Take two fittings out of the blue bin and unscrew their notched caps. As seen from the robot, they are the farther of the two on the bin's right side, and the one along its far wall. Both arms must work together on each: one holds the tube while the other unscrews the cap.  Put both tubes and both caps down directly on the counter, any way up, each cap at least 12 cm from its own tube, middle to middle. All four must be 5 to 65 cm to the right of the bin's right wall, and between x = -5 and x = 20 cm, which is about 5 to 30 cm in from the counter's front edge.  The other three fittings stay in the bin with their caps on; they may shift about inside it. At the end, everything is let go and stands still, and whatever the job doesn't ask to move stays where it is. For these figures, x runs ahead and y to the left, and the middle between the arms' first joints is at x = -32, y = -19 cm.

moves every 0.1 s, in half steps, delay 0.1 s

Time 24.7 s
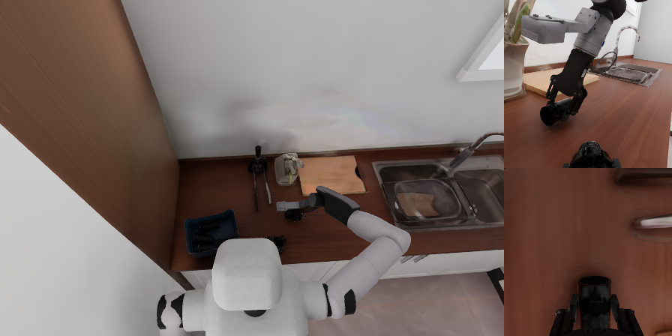C555 R549814397470593519497479598042e614716328 L533811361579516559561488422056e439776256

R500508502500500500514 L504508498500500500517
R502504502500500500511 L504502498500500500517
R500500502500500500509 L502500498500500500514e492500505
Le492500505
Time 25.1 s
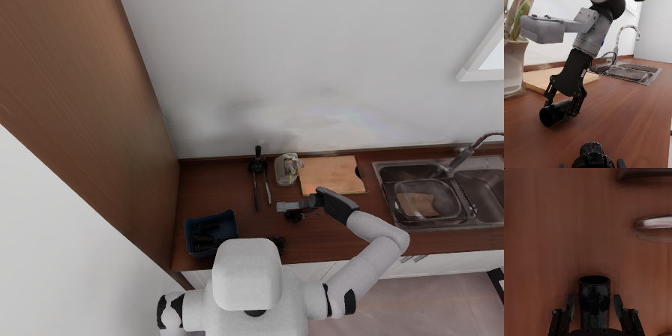C555 R549815397470593519497479598051e614717328 L533812361579516559561488422068e440776257

hold
hold
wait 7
R506466498 L498464498
R512430493 L494426496
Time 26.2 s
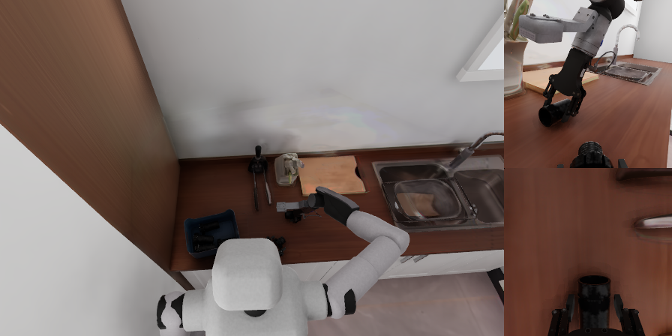C555 R549815397470594518497480598052e614716328 L533812360579516559561488422070e438776257

R481412489505496508500 L477402516498494504500
R447412484507490516500 L462398535497488510500
R428422473505486518494 L451394546499486510500
R426428475507486518494 L445396546499486508500
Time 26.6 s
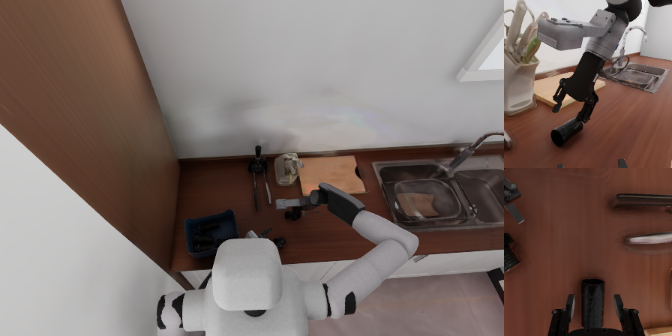C555 R543799393463591518494478597051e618712324 L528794365575522562565489425070e436775255

R436446479507488516500e505508492 L447416544498488504500
R447462484505490514500e502512496 L455430539500490502500
R453474481501492512500 L456444535500490502500
R465482487501494508500 L470456524502494500500
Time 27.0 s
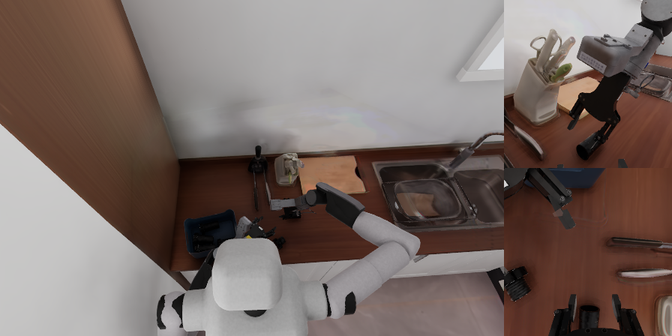C555 R531789390453586519489473596046e619713323 L518779372569526567571490430070e435775257

R461482489503492508500 L468458526502494500500
R453480485503492510500 L460456529500492500500
R447478482503492512500 L452446534502492500500
R461486487503494508500 L468460524
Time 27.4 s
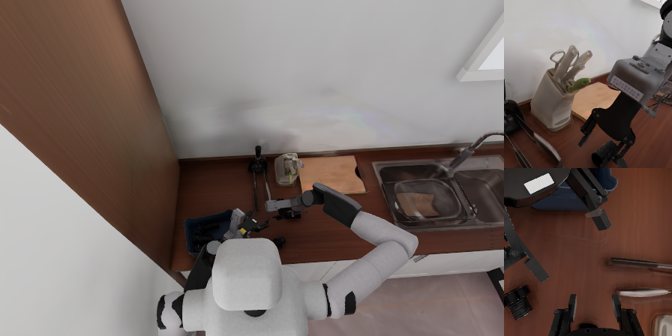C555 R523785387447583518487471595046e618713324 L511770377566526570574490434070e435776260

R459488487503494508500 L464460525502494498500
R451488486503492510500 L456458527502494496500
R443486482503490512500 L448450532502492498500
R459492489501494508500 L462464525502494500500
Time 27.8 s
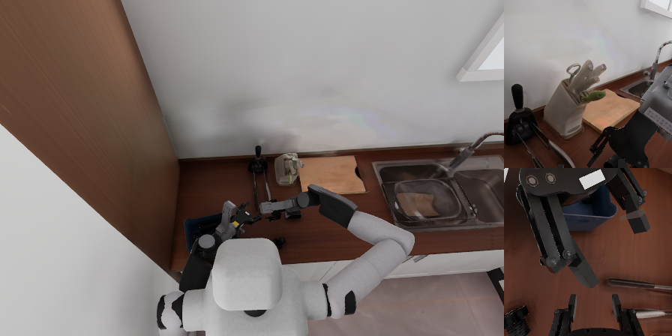C555 R514783385441579517484468594046e616714326 L503762382564525573576490436070e435777264

R457494489500494506500e487520513 L464460523504494496500
R447494490503494508500e483524515 L454460523502494494500
R439494484501492510500 L444452528504492496500
R457498487501494508500 L460464523504494498500
